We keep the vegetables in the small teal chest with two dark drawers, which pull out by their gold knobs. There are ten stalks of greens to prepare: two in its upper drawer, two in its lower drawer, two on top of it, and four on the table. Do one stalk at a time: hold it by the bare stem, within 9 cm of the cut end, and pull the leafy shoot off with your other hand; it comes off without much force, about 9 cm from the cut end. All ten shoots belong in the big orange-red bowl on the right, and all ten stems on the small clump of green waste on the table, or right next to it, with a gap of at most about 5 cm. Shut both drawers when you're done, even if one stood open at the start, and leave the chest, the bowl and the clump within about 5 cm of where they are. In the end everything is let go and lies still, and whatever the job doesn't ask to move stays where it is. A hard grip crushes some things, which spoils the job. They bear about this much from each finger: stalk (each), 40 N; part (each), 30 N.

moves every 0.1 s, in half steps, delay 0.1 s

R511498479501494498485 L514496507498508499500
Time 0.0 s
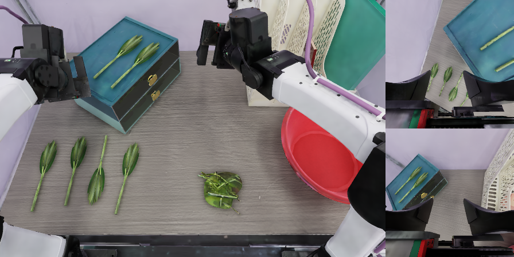C559 R514616377472539588595527518087 L412629352460570559591523534087

R522496455504486493485 L528494514495516497500
R533488434509472487490 L538490521492526494500
R539450426519462485500 L548484527490534492500
R542420430530454486500 L553482530490540492460
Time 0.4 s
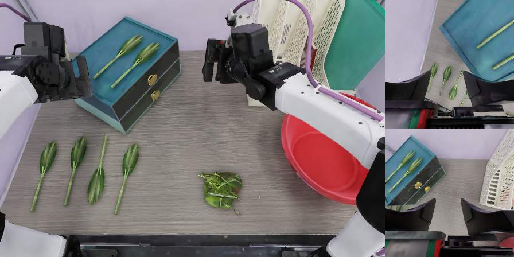C559 R517625369468547582595522524072 L414629353465573559593522528087

R541416432533450485500 L554484528490544492460
R538434429532446482500 L555488523487546491466
R531450428528444481500 L557488523485548491492
R531458426528444479500 L557486523485548491495
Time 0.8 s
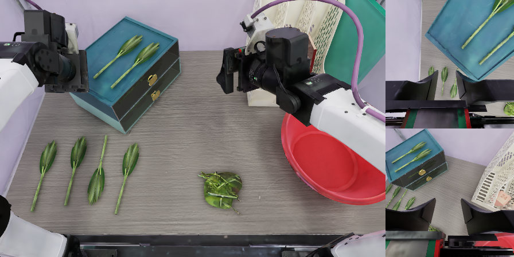C559 R524618358455543578589513544072 L420627357479577560598519510043

R532464422525444477500 L559486522487548491500
R532470414523442476500 L558488518487548491500
R533474411520442474500 L558490518487548491500
R535480409518442473500 L558490516487548491500
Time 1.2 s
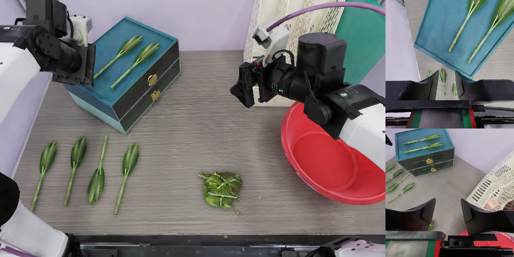C559 R531614346440541569574497567072 L428625362496582557598514487041

R534488405516442473500 L558490516487548491500
R533494403516440473500 L555492513487544491500
R534496399514440474500 L552490512487542491500
R534498399514440474500 L549492506487538491500
